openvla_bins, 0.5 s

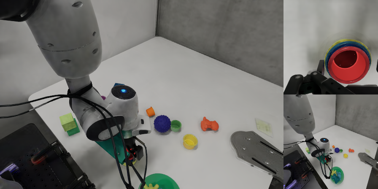R -61 242 718, -3 73 68, -77 -45 45, 88. Camera 731, 1 -73 -69

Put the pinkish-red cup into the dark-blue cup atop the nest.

129 121 121 128 129 126 255
